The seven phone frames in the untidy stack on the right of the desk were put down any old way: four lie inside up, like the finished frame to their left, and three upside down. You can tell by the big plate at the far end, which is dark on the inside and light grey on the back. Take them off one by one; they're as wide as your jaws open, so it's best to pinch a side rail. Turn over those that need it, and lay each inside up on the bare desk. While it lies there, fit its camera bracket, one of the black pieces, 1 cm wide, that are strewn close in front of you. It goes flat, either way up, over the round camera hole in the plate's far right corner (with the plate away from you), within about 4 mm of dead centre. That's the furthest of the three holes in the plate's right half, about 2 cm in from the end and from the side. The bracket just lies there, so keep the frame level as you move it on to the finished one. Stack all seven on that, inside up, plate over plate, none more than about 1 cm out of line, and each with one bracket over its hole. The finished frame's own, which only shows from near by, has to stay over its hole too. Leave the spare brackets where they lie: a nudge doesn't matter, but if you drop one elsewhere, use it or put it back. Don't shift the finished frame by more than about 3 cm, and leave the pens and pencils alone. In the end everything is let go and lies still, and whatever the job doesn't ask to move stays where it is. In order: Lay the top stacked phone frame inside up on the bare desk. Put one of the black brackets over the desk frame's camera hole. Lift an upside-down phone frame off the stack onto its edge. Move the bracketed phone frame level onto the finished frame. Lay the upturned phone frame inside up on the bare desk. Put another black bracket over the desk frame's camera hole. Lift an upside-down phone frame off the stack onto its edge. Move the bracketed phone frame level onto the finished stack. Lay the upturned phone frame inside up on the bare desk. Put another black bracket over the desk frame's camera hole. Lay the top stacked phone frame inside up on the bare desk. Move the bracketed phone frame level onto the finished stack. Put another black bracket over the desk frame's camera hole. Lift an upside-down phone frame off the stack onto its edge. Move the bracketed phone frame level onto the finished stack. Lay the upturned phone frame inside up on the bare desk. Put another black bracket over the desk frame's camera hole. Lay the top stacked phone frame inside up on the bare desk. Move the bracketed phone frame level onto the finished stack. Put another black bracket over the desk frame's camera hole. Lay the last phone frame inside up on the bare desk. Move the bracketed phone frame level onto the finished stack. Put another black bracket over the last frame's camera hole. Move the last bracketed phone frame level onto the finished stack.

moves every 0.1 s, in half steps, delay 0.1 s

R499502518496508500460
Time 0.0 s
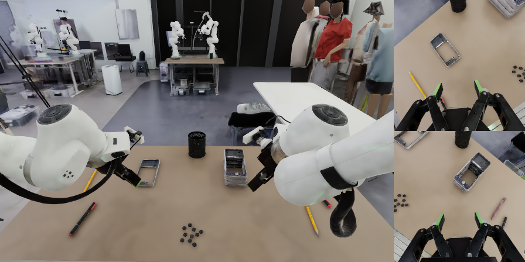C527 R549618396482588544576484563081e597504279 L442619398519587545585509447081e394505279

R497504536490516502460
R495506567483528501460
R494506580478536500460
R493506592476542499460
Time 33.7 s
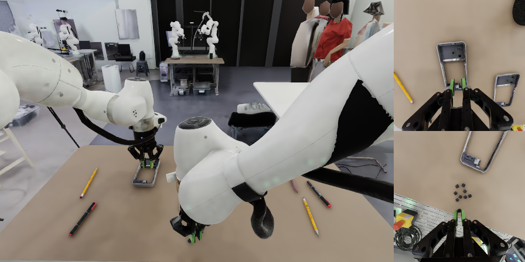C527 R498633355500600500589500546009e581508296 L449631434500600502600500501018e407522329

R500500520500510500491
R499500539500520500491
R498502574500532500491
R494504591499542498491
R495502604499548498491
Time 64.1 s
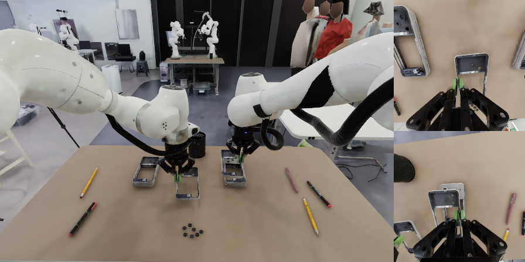C527 R538629437500600504600500496005e588524332 L477632419500600502600500503005e415522325

R402516430499494498495 L422490582499506503495
R399518429499494498495 L427490580
R397518430499494498495 L447492561499504503495
R401518433499494498495 L460494545
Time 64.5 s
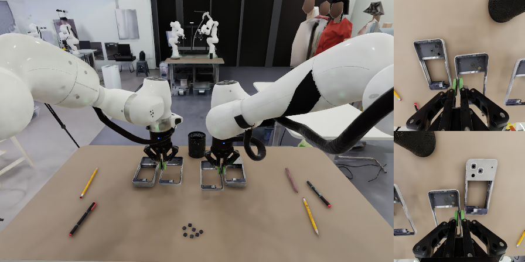C527 R519632424500600503600500501005e582524330 L463630433499600501600501500005e413525330

R419526445 L478498524
R437532459499498498495 L487498516
R472534484 L494500507
R488534496
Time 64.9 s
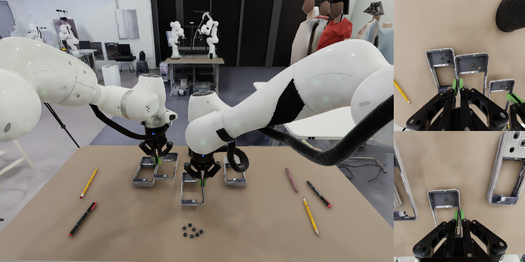C527 R503637413501600501600499504005e577525330 L458629438498600501600502499005e412527333

R502524504
R501516502
R500508500
R501506502
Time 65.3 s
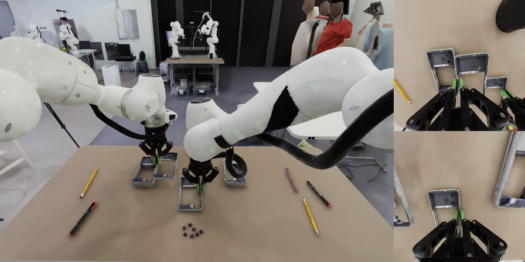C527 R502642413501600501600499504005e575527332 L458629438498600501600502499005e412527333

R503504503500500500514
R503502501500500500511
R503502501500500500511
hold
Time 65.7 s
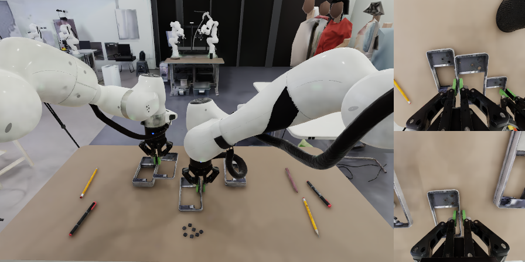C527 R502642413501600501600499504016e575527331 L458629438498600501600502499005e412527333

R499476498
R498452496
R492448464500518500500
R485464433500536500500
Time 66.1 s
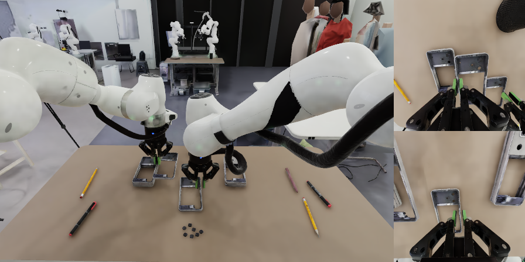C527 R501636412500600501600500501016e576525329 L458630438498600501600502499005e412527333

R478494410500544500500
R478502410500548500500
R479506413500550500500
R479504413502548499500
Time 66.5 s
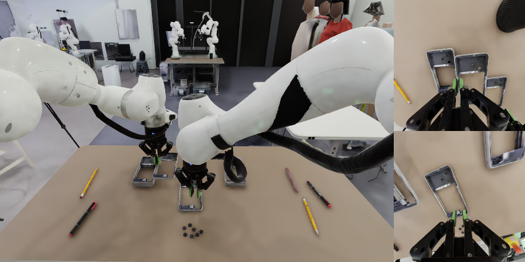C527 R496634393501600500593499464016e575518319 L458630438498600501600502499005e412527333

R478502411502548499500
R478502411500548500500
R479504418501546502500
R481504423501544502500
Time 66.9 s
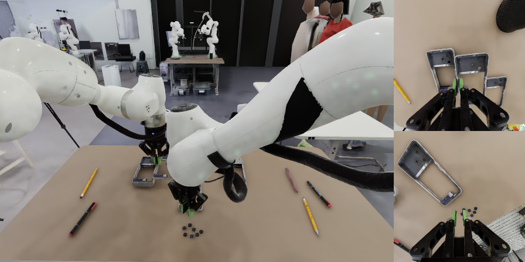C527 R491635376501600500578499437016e574514311 L458630438498600501600502499005e412527333

R489502442500532500500
R491500458500522500500
R495500478500514500500
R499502483500510500500
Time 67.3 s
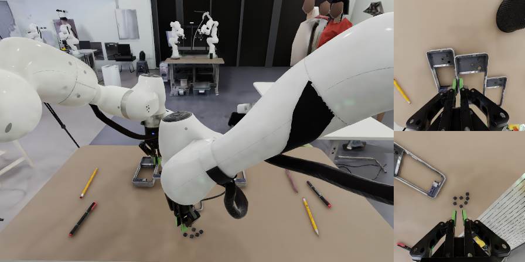C527 R488635365500600499562499422016e574512307 L458630438498600501600502499005e412527333

R501500491
hold
hold
hold
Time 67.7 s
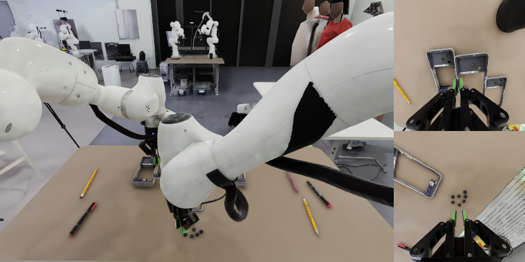C527 R488635364500600499560499420016e574512306 L458629438498600501600502499005e411527333

L480498504
L458498509
R501516502 L424500514
R501532502 L410500518
R499538503 L424510514
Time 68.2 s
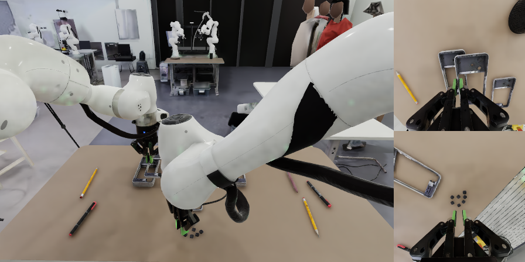C527 R488637364500600499560499420016e574512306 L447629441498600501600502499005e409526333

R497530503 L446518510
R499516503 L477526503
R500514500 L491528504
R499512503 L501520502
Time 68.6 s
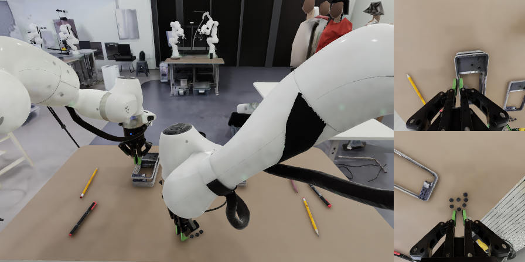C527 R488642364500600499560499420016e572514309 L436633442498600501600502499005e406526333

R499510503 L501514502
R499506503 L501506502
R499506503 L501506502
R499504503502498499484 L501504502499502503514
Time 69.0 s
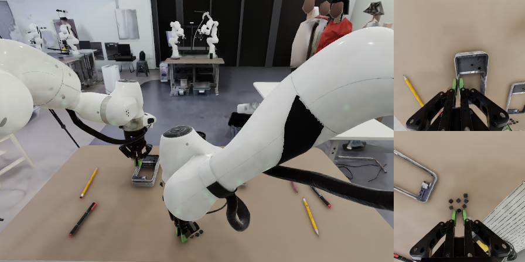C527 R488643364500600499560499420016e572514309 L437635442498600501600502499005e406526334

R499504503502498499484 L501502502501502502513
R500504500500500500486 L501500502500500500512
R500504500500500500491
R500484500500500500491 L498486501
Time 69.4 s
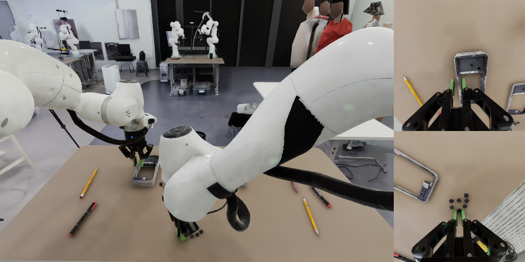C527 R488643364500600500560500420009e572514309 L437636442498600501600502499018e406526334

R500464500500500500491 L502472499
R500450500 L502464499
R501450497 L501470497
R501470497 L502484499
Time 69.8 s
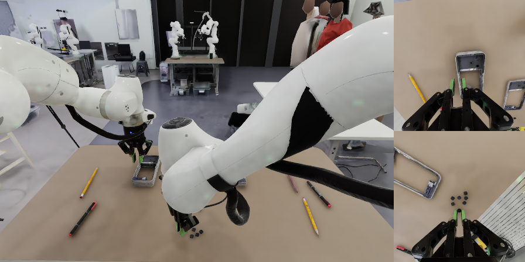C527 R488636364500600500560500420009e574512306 L437630442498600501600502499018e406525333

R500480500 L502488499
R500490500 L502492499
R500494500 L502496499
hold
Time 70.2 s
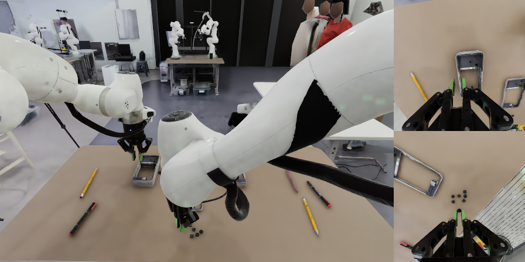C527 R488634364500600500560500420009e575512305 L437628442498600501600502499018e406525332

hold
hold
hold
hold
hold
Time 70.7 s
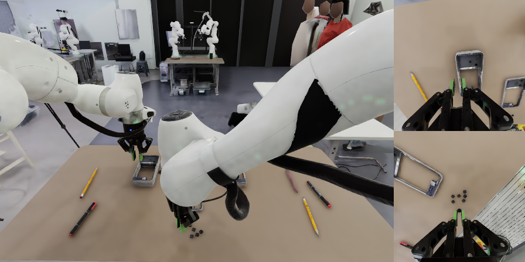C527 R488633364500600500560500420009e575512305 L437628442498600501600502499018e406525332

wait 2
R502500521500496500491
R506500541500492500491
R511502578500490500491
R513504594500486500491
R515504610499484498491
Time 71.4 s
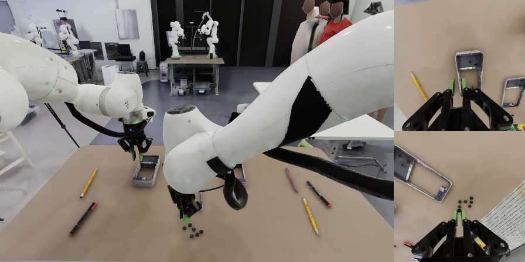C527 R491633377499600500566500425009e574514311 L437628442498600501600502499018e406525332

R515502615499482498491
R514502618502482499491
R513502616502482499491
R514502602499484498491
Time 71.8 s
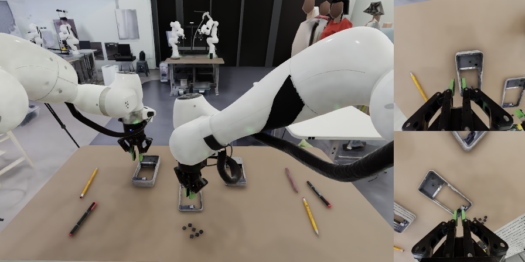C527 R494633398499600500574500433009e572520321 L437628442498600501600502499018e406525332

R510502593499486498491
R508502570500490500491
R505502550502492499491
R503502527
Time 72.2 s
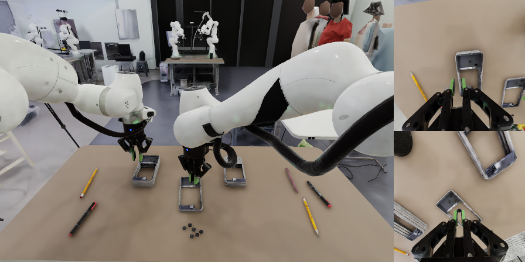C527 R496634416499600500581500441009e571528330 L437628442498600501600502499018e406525332

R502500521501496497491
R502502510
R500502506
hold
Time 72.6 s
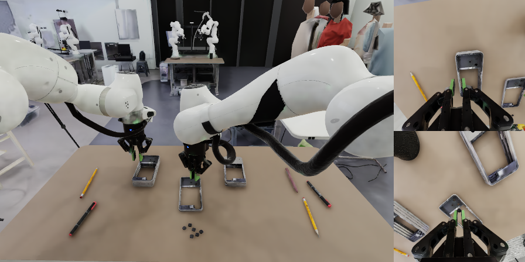C527 R497633418500600500581500442009e570530331 L437628442498600501600502499018e406525332

hold
hold
hold
hold
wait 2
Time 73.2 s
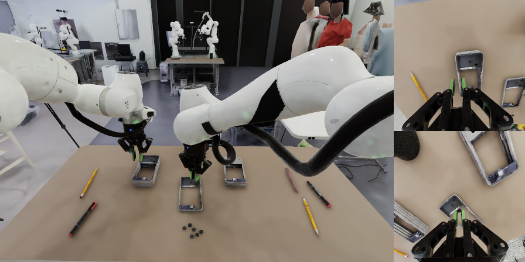C527 R497634418500600500582500442009e570530332 L437628442498600501600502499018e406525332

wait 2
R497514519
R494528537
R495538535
R497536519
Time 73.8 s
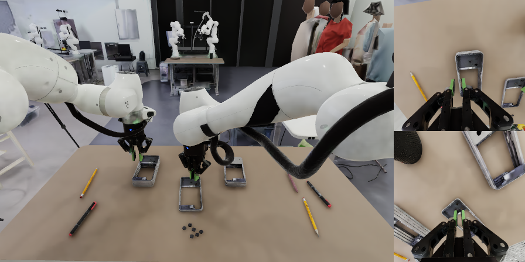C527 R496638423500600500581500442009e569533334 L437628442498600501600502499018e406525332

R499518503
R500512500
R502508499
R500508500
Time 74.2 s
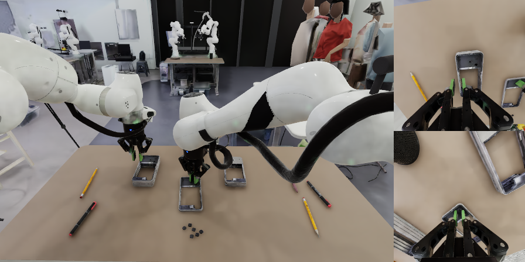C527 R496642424501600500581500442009e567537337 L437628442498600501600502499018e406525332

R500502500500500500514
R500502500498500501505
R500502500498500501505 L517502489
L533504475
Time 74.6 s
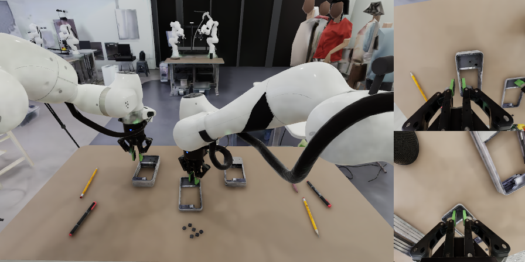C527 R496642425500600500581500442013e567537337 L438628442498600501600502499018e406524331

R501478497 L563508454500498500500
R501454497 L577508444503496501500
R530434514502486499500 L589510437503496501500
R555436529502472499500 L591512436502496499500
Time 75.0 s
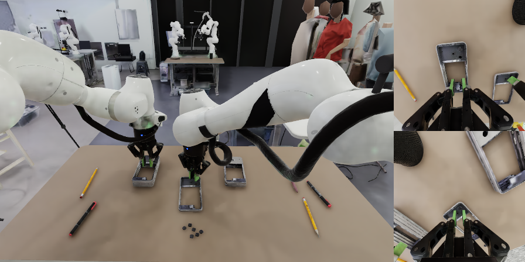C527 R497635425501600500584500446014e569535336 L454630431498600500600502500018e410522328

R588468550504462500500 L592512436502494499500
R597494555504454500500 L592512436502494499500
R593504552504454500500 L585510439
R585498549504458500500 L574510448504496498500
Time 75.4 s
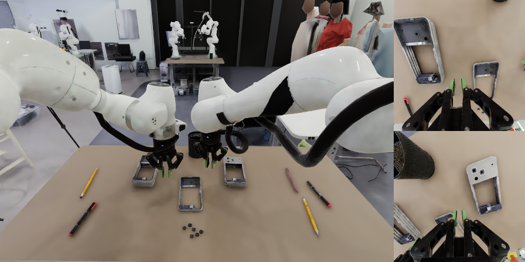C527 R517631437501600503597500474014e576531336 L474633418499600500600501503018e414521324

R563494537504468498500 L550508464
R547498524502478499500 L536506472
R522500512502486499500 L519502483
R515498511503492501500 L511500491
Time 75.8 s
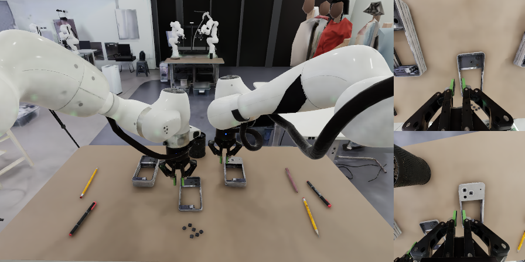C527 R527631442501600505600500491014e581531338 L482634412500600501600500504018e417520322

R507498506 L503500497
hold
R499496498
hold
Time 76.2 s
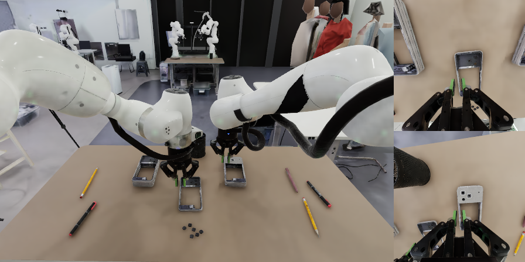C527 R528631444500600506600500493014e581531338 L483634411500600502600500504018e417520322

hold
hold
hold
hold
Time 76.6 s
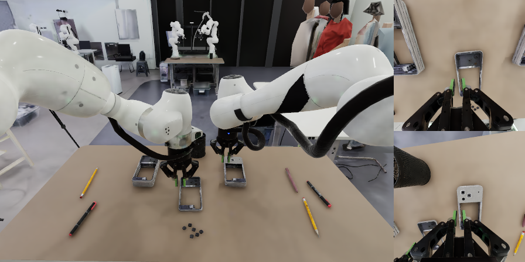C527 R528631443500600506600500493014e582531338 L483634411500600502600500504018e417520322

hold
R500518500496498500500 L499518503
R498536501491498499500 L498534505
R497540503494500500500 L500540506
R496528506 L502530506
R498512501 L501514502
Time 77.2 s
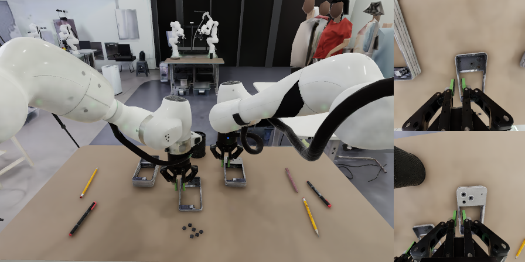C527 R528637444500600502600500494014e581534341 L483640412500600502600500504018e418522324

R499510498 L501508502
R498506501500500500486 L501506502500502500482
R499504503500500500486 L501504502500502500482
R499502503500500500488 L501502502500500500485
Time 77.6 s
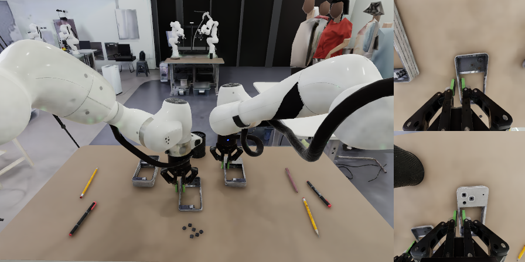C527 R528638443500600502600500494005e581535341 L483641412500600502600500504006e418522325

R499502503499500498495 L501502502500500500494
R499484503 L501484502500500500495
R499468503 L503468501500500500495
R500458500 L500458500498500501495
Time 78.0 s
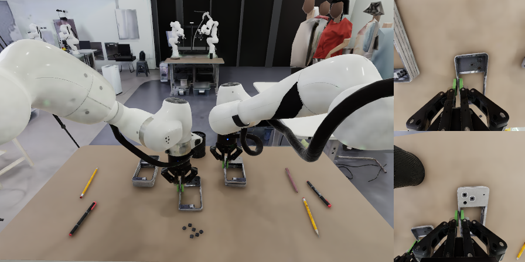C527 R528637444501600502600499494005e581535341 L483640412500600503600500504005e418522324

R501464497 L501462497
R499478498 L501478497
R497486499 L501486497
R497494497 L501494497
